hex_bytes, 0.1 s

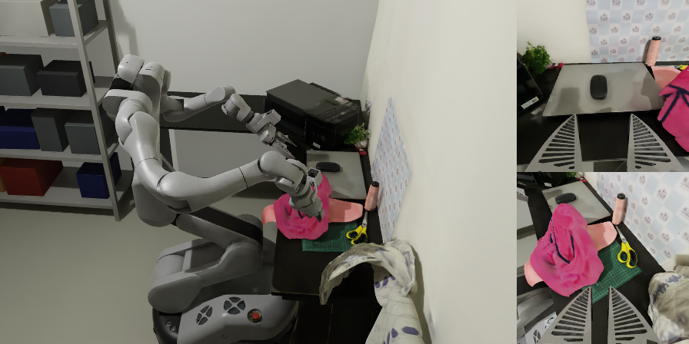R 195 1061 1279, 30 84 46, 84 0 -54, 27. L 151 1130 1810, 76 64 -11, -14 0 -99, 86. Base. Camera 1236, 0 56 83, 100 0 0

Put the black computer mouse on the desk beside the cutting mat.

800800800800800800C5E8008008008008008004A883E7F9806
